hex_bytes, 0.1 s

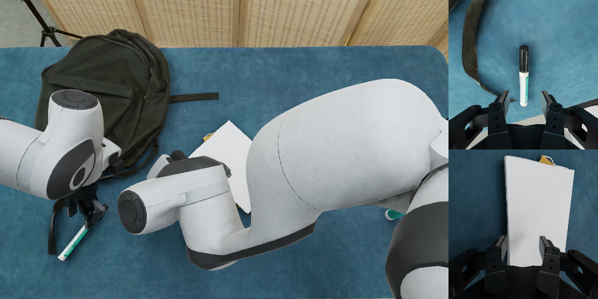R -9 785 243, 41 82 40, 58 -57 58, 44. L -321 756 153, -25 88 -40, 84 0 -54, 42. Camera 834, 0 92 39, 100 0 0

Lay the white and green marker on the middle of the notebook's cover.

7DC88479C8317F781B7AF80B7F889E8008008008F9
